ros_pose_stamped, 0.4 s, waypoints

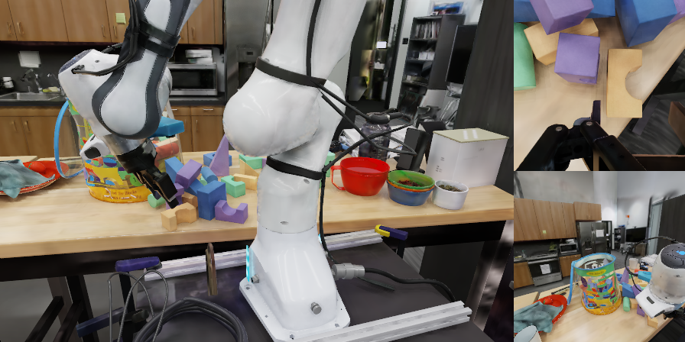R 215 211 79, 19 -36 -91, -88 -47 1, 63. Camera -494 203 421, 89 -26 -37, -28 -96 0
pose: {position: {x: 0.2154, y: 0.2105, z: 0.0788}, orientation: {x: 0.839, y: -0.502, z: 0.178, w: 0.110}}
gripper: {position: 0.0635}

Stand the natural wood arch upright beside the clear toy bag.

pose: {position: {x: 0.2189, y: 0.2126, z: 0.0670}, orientation: {x: 0.840, y: -0.500, z: 0.181, w: 0.104}}
gripper: {position: 0.0641}
